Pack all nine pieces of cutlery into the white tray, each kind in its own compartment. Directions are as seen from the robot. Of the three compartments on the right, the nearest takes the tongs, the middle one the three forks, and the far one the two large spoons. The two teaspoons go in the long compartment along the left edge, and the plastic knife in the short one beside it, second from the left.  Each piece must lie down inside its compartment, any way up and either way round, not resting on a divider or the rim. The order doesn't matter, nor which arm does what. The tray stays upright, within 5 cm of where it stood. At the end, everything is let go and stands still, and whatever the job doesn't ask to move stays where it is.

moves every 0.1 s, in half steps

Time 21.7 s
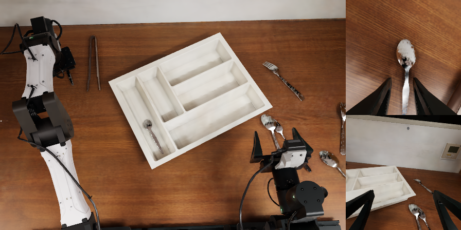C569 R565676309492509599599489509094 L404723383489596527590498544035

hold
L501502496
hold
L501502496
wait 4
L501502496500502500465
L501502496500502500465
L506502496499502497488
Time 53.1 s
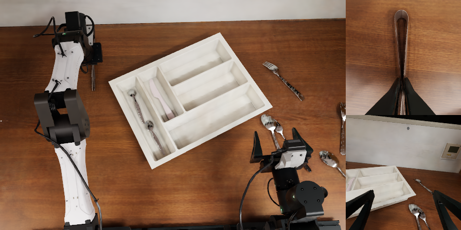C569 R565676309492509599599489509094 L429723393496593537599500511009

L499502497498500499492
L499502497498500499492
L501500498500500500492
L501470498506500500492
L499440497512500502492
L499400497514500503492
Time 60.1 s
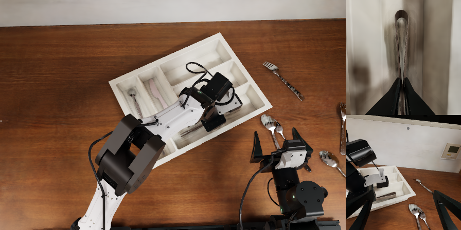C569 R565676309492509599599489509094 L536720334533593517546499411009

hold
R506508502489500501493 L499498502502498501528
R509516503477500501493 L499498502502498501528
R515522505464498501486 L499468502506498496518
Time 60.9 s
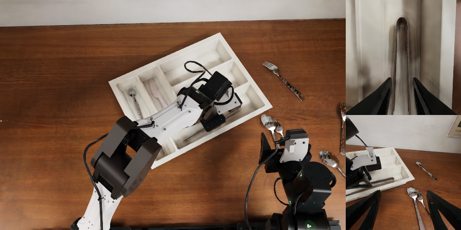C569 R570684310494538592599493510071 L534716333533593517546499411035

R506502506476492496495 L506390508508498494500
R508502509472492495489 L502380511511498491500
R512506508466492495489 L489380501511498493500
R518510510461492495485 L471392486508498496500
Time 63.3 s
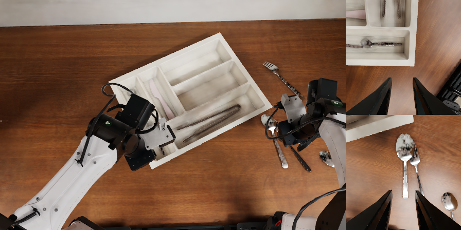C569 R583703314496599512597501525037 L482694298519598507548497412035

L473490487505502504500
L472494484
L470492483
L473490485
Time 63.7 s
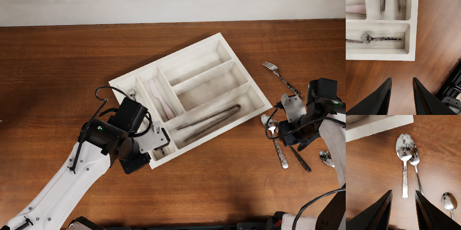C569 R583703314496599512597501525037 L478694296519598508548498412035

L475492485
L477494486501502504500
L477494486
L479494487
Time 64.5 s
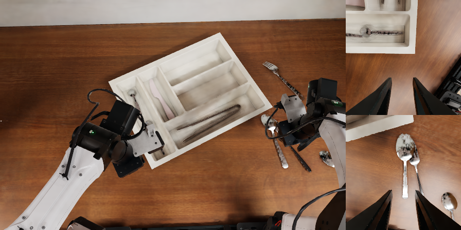C569 R583703314496599512597501525037 L475694294518598508547499412035

L494494494
L494494494
L495496496
L494498498
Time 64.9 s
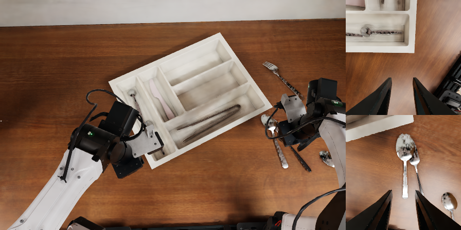C569 R583703314496599512597501525037 L475693294518598508547499412035

L496500499
hold
hold
hold
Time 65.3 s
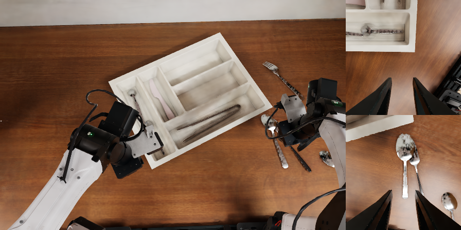C569 R583703314496599512597501525037 L474693293517598509547500412035

hold
R497520501
R494538504498500499500
R493562502
R489576494492498499500
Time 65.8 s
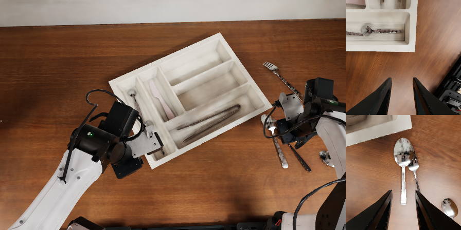C569 R583707317497599513597500526037 L474693293517598509547500412035

R489566484489498501500
R491558484491500501500
R494552487
R492552485
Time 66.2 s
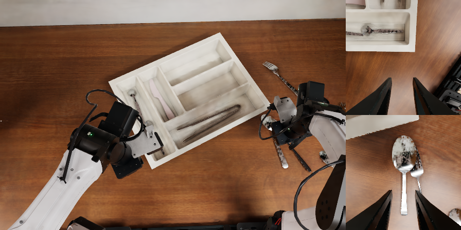C569 R583715318496599511596500527037 L474693293517598509547500412035

R491546482494500500500
R491538482494500500500
R492534485
R496532486
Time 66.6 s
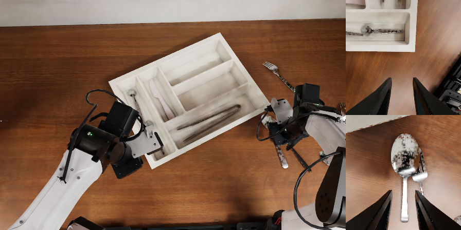C569 R582719318496599511596501527037 L474693293517598509547500412035

R496532486
R496532486
R496532486
R495526484
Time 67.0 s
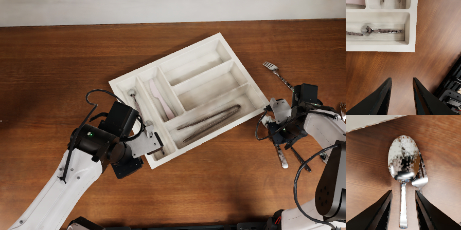C569 R583721319497599511596501527037 L474693293517598509547500412035

R496522480
R496518480
R496516480
R496516482
R496516482
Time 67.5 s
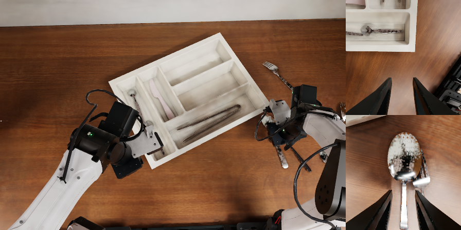C569 R583722318496599510596501527037 L474693293517598509547500412035

R497512484
R497508491
R499504497
hold
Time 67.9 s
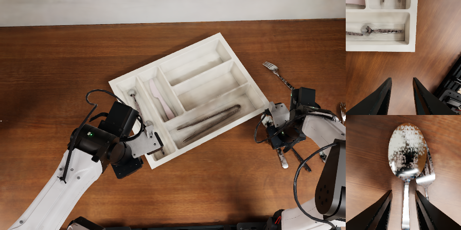C569 R582724317496600508596501526037 L474693293517598509547500412035

hold
hold
R498500499500500500463
R498500499500500500463
R500500500500500500488
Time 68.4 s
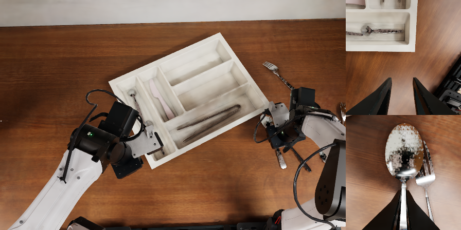C569 R582724317497600509597501526009 L474693293517598509547500412035

R501500498500498500492
R500500500500498500492
R500500500500500500492
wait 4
R511488487504498499492
R522478474509498499492
R522438478509498499492
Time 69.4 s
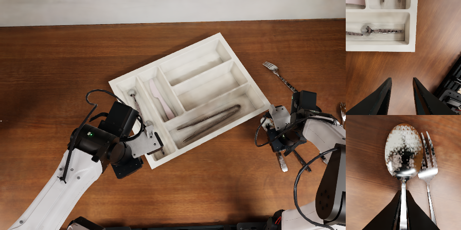C569 R583723313497600508596501527009 L474693293517598509547500412035

R523400493511500498492
R518372515516500497492
R517360531518500496492
R505372542517508499492
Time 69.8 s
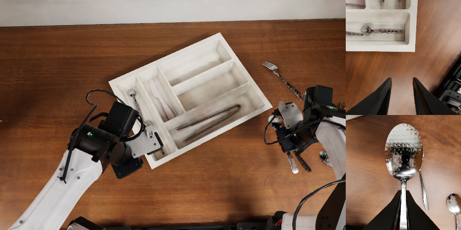C569 R584707311497600508596501527009 L474693293517598509547500412035

R494388544515514501492
R473414554513524506492
R457432566512532508492
R448452573509538511492
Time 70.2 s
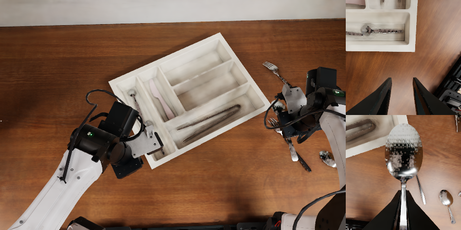C569 R580696319497599512598501519009 L474693293517598509547500412035

R444470572504542514492
R443476569501544515492
R440476571502546518492
R440476573503546516492
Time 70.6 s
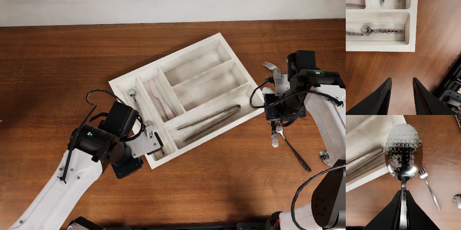C569 R571695329494599512600506501009 L474693293517598509547500412035

R438476572503546516492
R438478572503546516492
R438478570503546516492
R440478571503546516492
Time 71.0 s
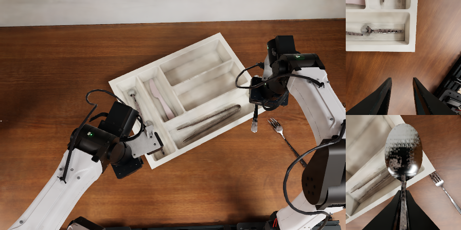C569 R562696339492599512598510482009 L474693293517598509547500412035

R438478570503544516492
R438478570503544516492
R438478570505544516492
R438478570506544515492
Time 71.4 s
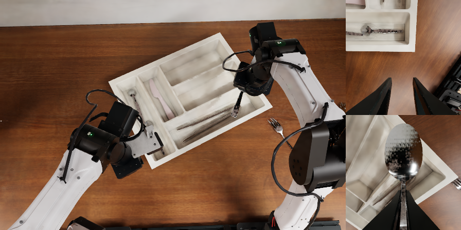C569 R552696350489598515592515463009 L474693293517598509547500412035

R439478568506544515492
R439478568506544513492
R441478569506544513492
R441480569507544511492
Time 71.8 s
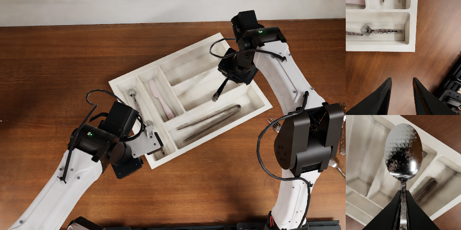C569 R543696359488598518584520449009 L474693293517598509547500412035

R443480569507544511492
R445482570509544510492
R449482571509544510492
R449484569514544509492
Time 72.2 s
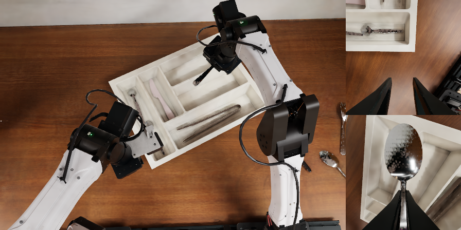C569 R531696371487596524570526434009 L474693293517598509547500412035

R451486570518544510492
R452494568520544511492
R452498573521544511492
R459516564518540508492
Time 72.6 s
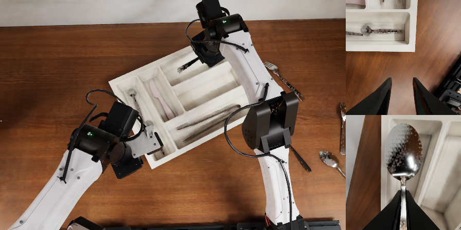C569 R522699381487593534555535424009 L474693293517598509547500412035

R466530556515536507492
R481548538509528503492
R494550525506520502492
R504534512503512499492
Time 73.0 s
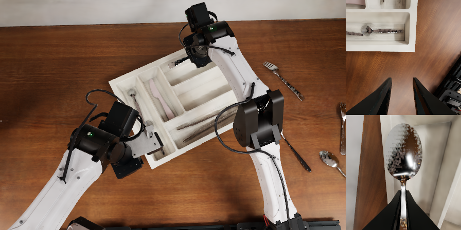C569 R518707387489591539545540420009 L474693293517598509547500412035

R509538503497508497492
R509540505495506496492
R507544504496506494492
R506538508496504494492
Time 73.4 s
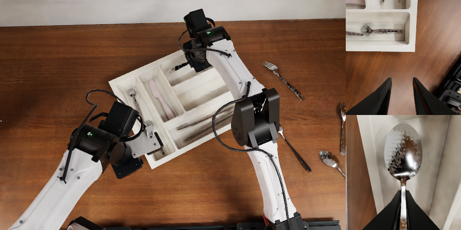C569 R518716386491593535545535418009 L474693293517598509547500412035

R504514512
R504498514
R506490513504504499492
R506494513
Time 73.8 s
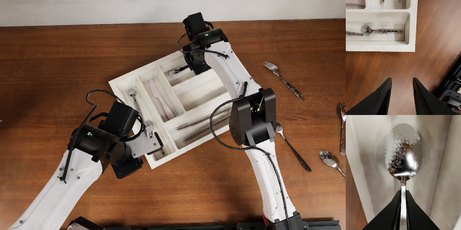C569 R518719386492594533545533417009 L474693293517598509547500412035

R506500513
R509504511
R510506508
R510506501
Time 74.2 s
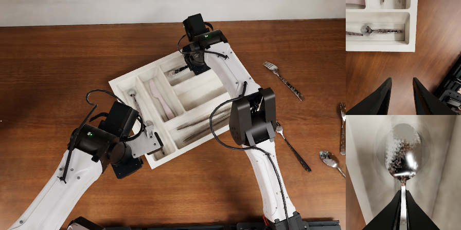C569 R518721386492594533545534417009 L474693293517598509547500412035

R509496505
R508492507
R508492507
R506492506
R506492506
R504492506
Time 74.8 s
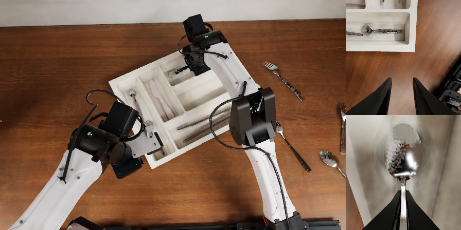C569 R518721386492594534545534417009 L474693293517598509547500412035

R503492505
R501492504
R501492503
R499492504
R499492502
R499492502
R499494502
R499494502
R499494502
R499494502
R499494502
R499494502
R499494502
R499494502
R499494502
R499494502
R499494502
R499494502
R499494502500500500514
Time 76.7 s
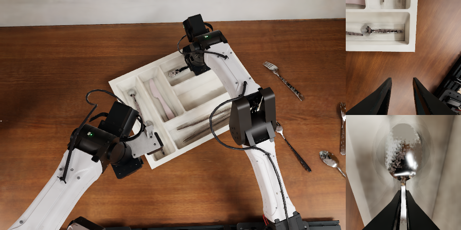C569 R519721386493594534544534417009 L474693293517598509547500412035

R499494502500500500512
R499496502500500500509
R501506496
R502508494
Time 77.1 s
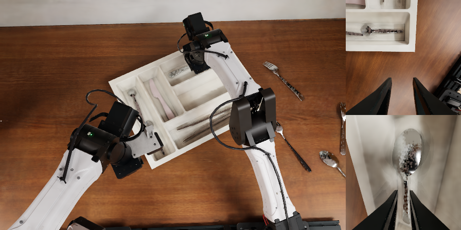C569 R518719387492593535544535417020 L474693293517598509547500412035

R501506496
R501478498504500501500
R501448498511500504500
R501412498513498504500
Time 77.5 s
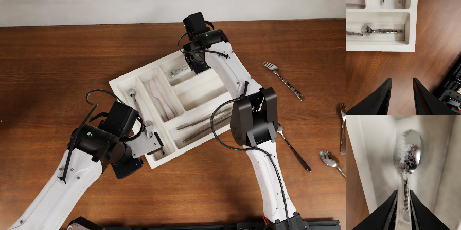C569 R518716387492593537544537418020 L474693293517598509547500412035

R501378498515498505500
R514382496512488502500
R523394499509476499500
R546420496504462493506
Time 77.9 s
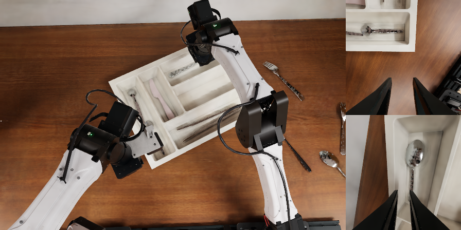C569 R521701386490591540548539422021 L474693293517598509547500412035

R563440496503452492506
R571458490499446489507
R571468484498440487505
R566480480496438486506
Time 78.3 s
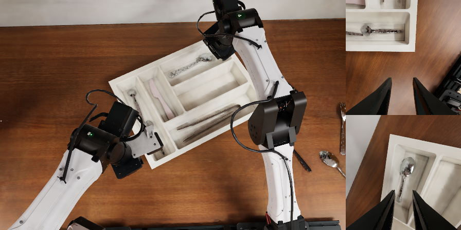C569 R534695385488593535566534433029 L474693293517598509547500412035

R563488477497436484500
R565490477497436484505
R565492476495436484500
R567492476496436482506
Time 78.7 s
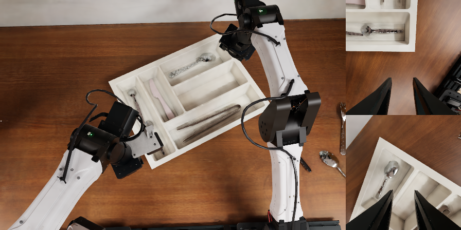C569 R547695381489596527585523453036 L474693293517598509547500412035

R565488484499436483505
R565486488501436484506
R565488488501438484500
R567494489501438484505
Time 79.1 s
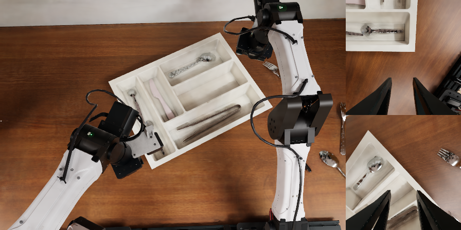C569 R559694379491597522596514477043 L474693293517598509547500412035

R568498487502438482500
R570500486500438481500
R572504480498438480500
R573508476496440480500
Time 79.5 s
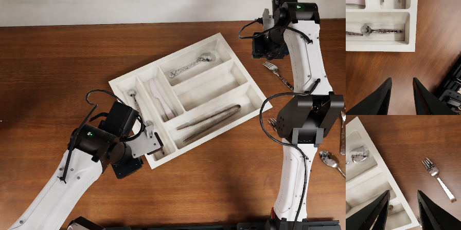C569 R570695377494598519600505504045 L474693293517598509547500412035

R574512474494440479500
R573514476494440479500
R573518476494438479500
R569520477495440484500
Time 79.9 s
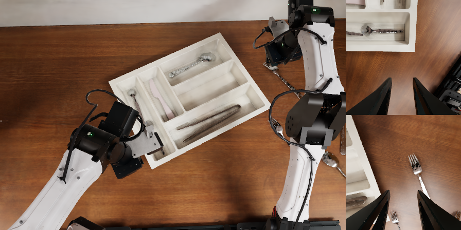C569 R583699374499599515595496531045 L474693293517598509547500412035

R561518481496446486500
R549514485495452490500
R538510487496462492500
R529510489497472497500
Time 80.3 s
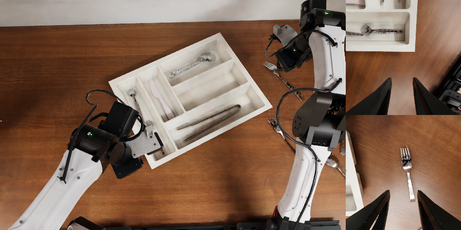C569 R591700372502599513587492549045 L474693293517598509547500412035

R523512489496478499500
R520514490496484499500
R518516489496486501500
R516518491496488501500
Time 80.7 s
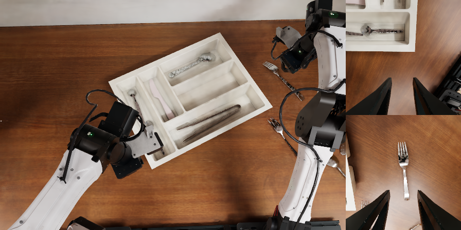C569 R594700372502599513583491555045 L474693293517598509547500412035

R516520491495488503500
R516522491495490503500
R511522491495492503500
R505522491495494503500
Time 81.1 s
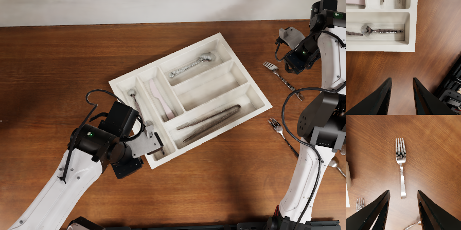C569 R597700371502599513581490558045 L474693293517598509547500412035

R500522494497496503500
R500522494497496503500
R499522491494498504500
R499518491496498505500
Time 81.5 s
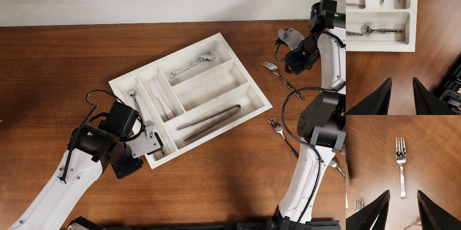C569 R597701371502599513580491559045 L474693293517598509547500412035

R500514494
R499512496
hold
R496502501
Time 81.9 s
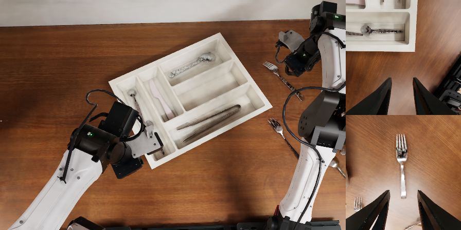C569 R598703370502599511580492559045 L474693293517598509547500412035

R496502501
R496502501
hold
hold
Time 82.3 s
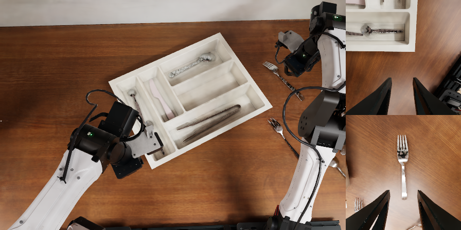C569 R597703370501599511580492560045 L474693293517598509547500412035

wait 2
R503518505496498499500
R506536508494498500500
R506560513489496501500
R504576512485496501500
